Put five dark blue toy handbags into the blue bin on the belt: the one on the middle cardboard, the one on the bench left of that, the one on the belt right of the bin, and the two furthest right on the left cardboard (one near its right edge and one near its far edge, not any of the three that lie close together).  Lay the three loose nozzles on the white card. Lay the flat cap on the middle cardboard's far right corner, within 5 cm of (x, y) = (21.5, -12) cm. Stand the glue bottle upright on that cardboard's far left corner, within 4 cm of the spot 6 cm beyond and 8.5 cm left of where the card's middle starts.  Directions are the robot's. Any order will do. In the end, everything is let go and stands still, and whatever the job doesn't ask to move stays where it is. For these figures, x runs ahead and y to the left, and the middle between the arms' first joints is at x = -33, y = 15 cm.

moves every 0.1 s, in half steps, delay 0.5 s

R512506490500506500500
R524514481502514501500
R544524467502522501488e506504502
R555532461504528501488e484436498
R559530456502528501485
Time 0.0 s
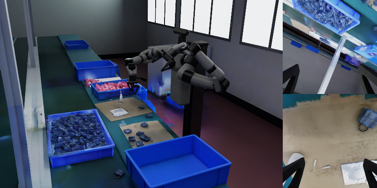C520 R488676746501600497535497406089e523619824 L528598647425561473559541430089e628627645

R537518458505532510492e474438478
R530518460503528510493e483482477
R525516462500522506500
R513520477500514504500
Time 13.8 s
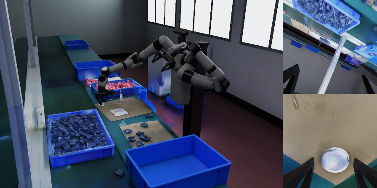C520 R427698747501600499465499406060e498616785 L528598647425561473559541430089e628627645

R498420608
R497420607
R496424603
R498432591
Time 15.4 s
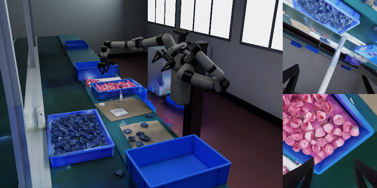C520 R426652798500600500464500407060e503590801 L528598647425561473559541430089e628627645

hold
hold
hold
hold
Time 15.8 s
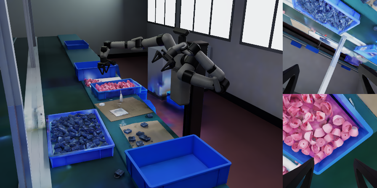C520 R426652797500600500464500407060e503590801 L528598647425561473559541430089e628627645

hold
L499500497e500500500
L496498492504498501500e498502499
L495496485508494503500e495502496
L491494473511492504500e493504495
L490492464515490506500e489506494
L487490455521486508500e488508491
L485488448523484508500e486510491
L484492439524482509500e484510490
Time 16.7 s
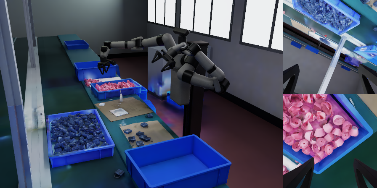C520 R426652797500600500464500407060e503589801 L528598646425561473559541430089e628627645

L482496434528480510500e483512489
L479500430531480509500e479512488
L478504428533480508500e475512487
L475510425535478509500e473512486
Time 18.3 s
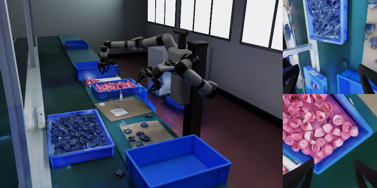C520 R426652797500600500464500407060e503589801 L506617601431572494569569521089e609634636

L451578524522486480500e451496495
L455576535518488479500e453492495
L459572540515490478500e453490495
L465566543511490476500e452488497
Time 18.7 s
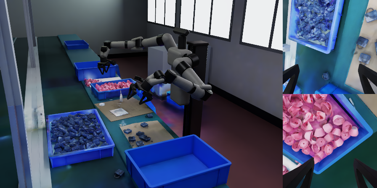C520 R426652797500600500464500407060e503589801 L493638598440580506571550550089e599634633

L471560545506490477500e454486498
L476556547504492478500e458486499
L483554547500494477500e459486502
L489548543496494477500e461484503
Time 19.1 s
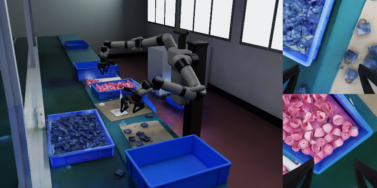C520 R426652797500600500464500407060e503589801 L485657605454588515573528563089e589634632

L494540540494496481500e465482502
L498534535492496482500e469482503
L502532529489496483500e471484504
L503526527490498486500e473484505
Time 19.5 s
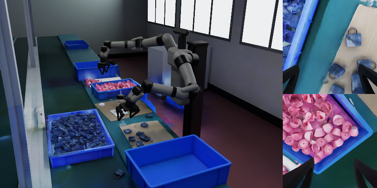C520 R426652797500600500464500407060e503589801 L480672615470594517573510568089e581631632

L505520521490498488500e475484504
L506516513487498489500e477486504
L504514512488498491500e480488503
L505510510490498492500e483488505
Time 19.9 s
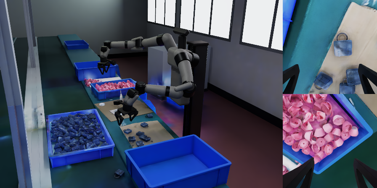C520 R426652797500600500464500407060e503589801 L481682624486598513571501570089e575628632

L503506503491498495500e486490503
L500502500492500497500e490492503
Le493496502
Le496498500
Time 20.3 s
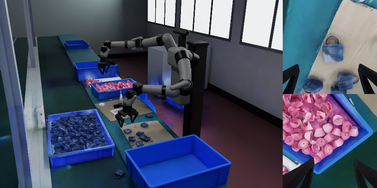C520 R426652797500600500464500407060e503589801 L483688629496600506571499571089e570626633

L497498497
hold
hold
hold
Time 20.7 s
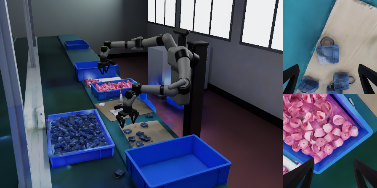C520 R426652797500600500464500407060e503589801 L484690631500600502570499571089e568624634

L499516497498496499481
L500532500500492500481
L503546503500492500488
L505554504503492499500
L506546502e495512509
L502530501e496504505
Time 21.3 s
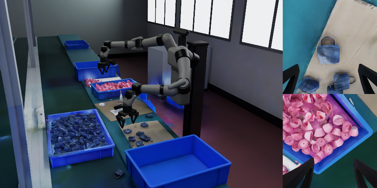C520 R426652797500600500464500407060e503589801 L484690630500600500570500571084e568624634

L500510500500502500460
L497502503500502500460
L499500502500500500471
L501500503500500500483
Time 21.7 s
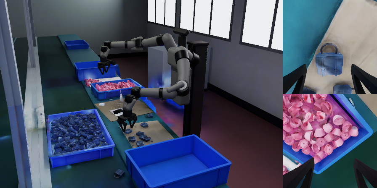C520 R426652797500600500464500407060e503589801 L484698630500600500566500575067e567628636

L501500503500502500483
L501502503500500500483
L501502503
hold
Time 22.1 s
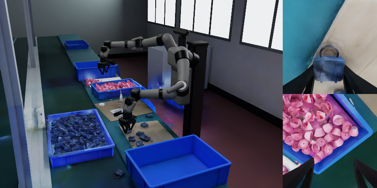C520 R426652797500600500464500407060e503589801 L484700630500600500566500576040e566629636

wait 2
L498484499
L496468499
L483442494502494507490
L476424485503486514490
L457420478510472525490
L442422472515460535490
L424446468520454539490
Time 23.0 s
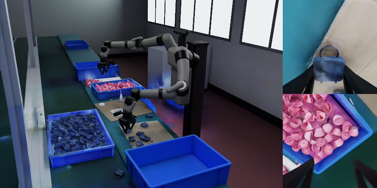C520 R426652797500600500464500407060e503589801 L484699631500600500566500575040e566628636

L416478480527456538490
L411504482532458535490
L408514479534458534490
L415522482533464531490
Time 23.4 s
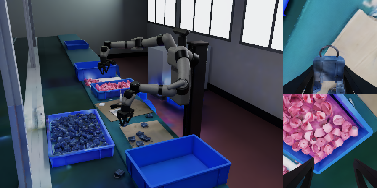C520 R426652797500600500464500407060e503589801 L477684626486599503554505584040e565627636

L422528492534470530490
L437534496524482522490
L448534496514490514490
L459522496507496509490
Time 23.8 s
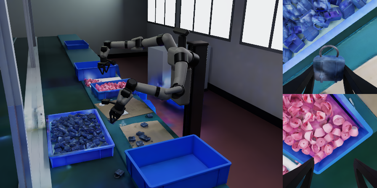C520 R426652797500600500464500407060e503589801 L462677619460591508526503597040e560635642

L472516496
L484504498501500503518
L492496499500500500518
L494492498499500502515
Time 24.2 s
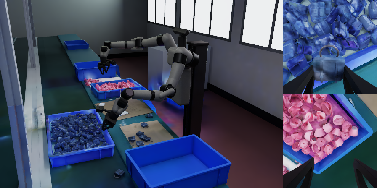C520 R426652797500600500464500407060e503589801 L447686614441580515504485599040e546638654

L497492497
hold
hold
hold
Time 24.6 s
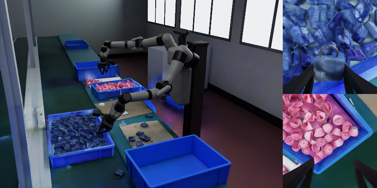C520 R426652797500600500464500407060e503589801 L443690614440578516504483598048e541633656

hold
hold
hold
hold
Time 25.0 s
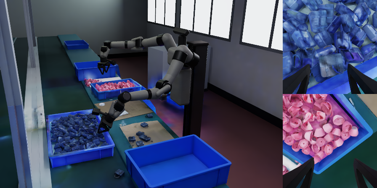C520 R426652797500600500464500407060e503589801 L442688613439577516504483599056e541633656

hold
hold
hold
hold
L512482502
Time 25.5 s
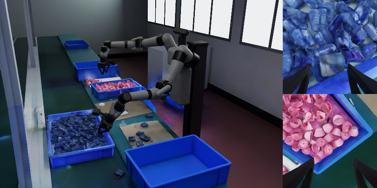C520 R426652797500600500464500407060e503589801 L442689613439578516504483598056e542634656

L526466503
L561468520491512490500
L589482537481522482500
L611504556473534475500
L628520558467540469500
L633524562466544466507
L631520561468544467507
L627516560472546466506
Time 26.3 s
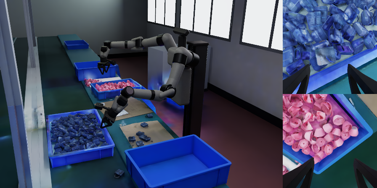C520 R426652797500600500464500407060e503589801 L448680617441579515509488599056e550640653

L627516562475548465500
L617512554478544468500
L602504548483542470500
L579500534487534476500
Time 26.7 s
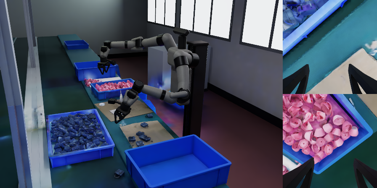C520 R426652797500600500464500407060e503589801 L472682632461592511538505592060e571642641

L564502530490530481500
L544510520493518489500
L529514513496510494500
L513508500e501486498
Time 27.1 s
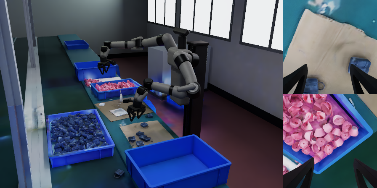C520 R426652797500600500464500407060e503589801 L497687647487599506568505573063e583629632

L506504500e497486497
L496496494
L496496492
L498498493
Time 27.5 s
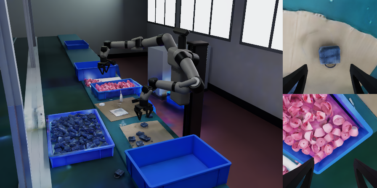C520 R426652797500600500464500407060e503589801 L509689654499600502580500560063e586620629

L496498492
L498500493
hold
hold
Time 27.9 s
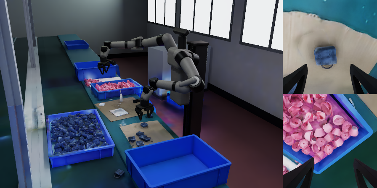C520 R426652797500600500464500407060e503589801 L511689655500600502581499558063e586619629

hold
hold
L501518498500502500505
L501536496500504500505
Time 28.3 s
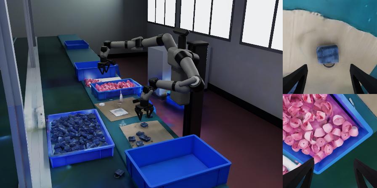C520 R426652797500600500464500407060e503589801 L510689654500600501581500559063e586619628

L503548499
L506554502503504499500
L500540506
L500530506e494508504
L498514506502500501460e493500502
L500504506503500499460
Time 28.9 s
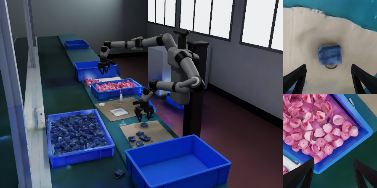C520 R426652797500600500464500407060e503589801 L510693652500600499582501557067e586620629

L496498505502502501469
L496498505502502501482
L498500506500500500482
L498500506501500498482
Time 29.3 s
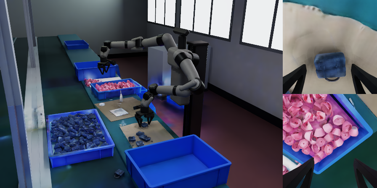C520 R426652797500600500464500407060e503589801 L511700652500600499582501557061e587623630

L499498504
hold
hold
hold
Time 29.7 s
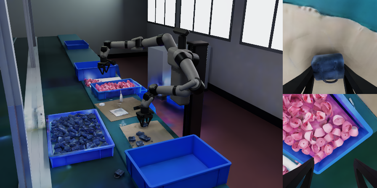C520 R426652797500600500464500407060e503589801 L511701652500600500583500556041e586623630

hold
L496482500
L492466497
L466446489497512508490
L447438483494524511490
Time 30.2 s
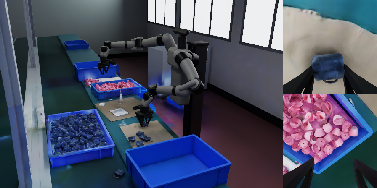C520 R426652797500600500464500407060e503589801 L510701653500600500583500556041e586623630

L421444471486544514490
L399450461480558518490
L394462459477562517490e466474500
L390466468477564517490e460484504
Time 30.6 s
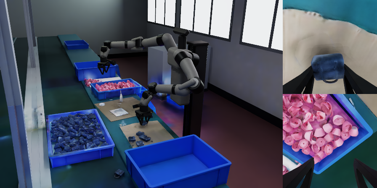C520 R426652797500600500464500407060e503589801 L509697653500600500584500555041e585621629

L385464466472564517490
L384466468471562515490
L381464469469560514490
L379458470467562514490
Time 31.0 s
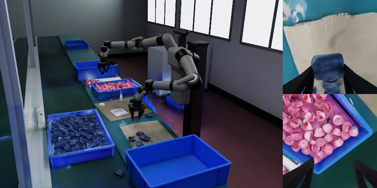C520 R426652797500600500464500407060e503589801 L493687647490599493597512523041e581615628

L382470473466560511490
L380478473465558508490
L394506482466554507490
L405524491468548505490
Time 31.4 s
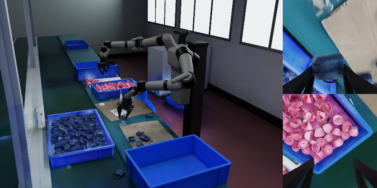C520 R426652797500600500464500407060e503589801 L472682639475595481595519474041e571613630

L429542502478536502490
L447548506487524501490
L463538508495512502490
L475530510
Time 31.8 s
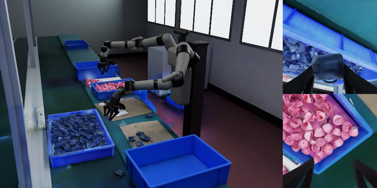C520 R426652797500600500464500407060e503589801 L452679631462588471577512437041e558613635

L484514509502502501518
L492506510502502501518
L495498509502502501514
L497498503
